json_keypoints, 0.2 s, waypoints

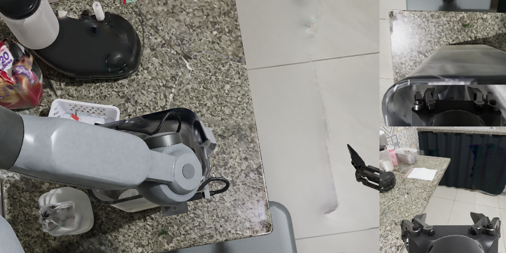R 310 -328 243, 81 22 -54, 27 -96 2, 89. L 329 48 169, 21 -1 -98, -7 100 -3, 64. Camera 115 33 1337, 23 -3 -97, -14 -99 0
{"right": {"points": [212.9, -354.1, 307.8, 295.0, -274.9, 241.6, 325.0, -380.1, 243.4]}, "left": {"points": [304.0, 49.5, 286.5, 326.1, 90.0, 168.1, 332.4, 6.3, 170.4]}}

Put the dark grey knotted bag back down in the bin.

{"left": {"points": [295.2, 49.5, 332.4, 316.4, 91.3, 214.0, 323.0, 6.4, 215.8]}}
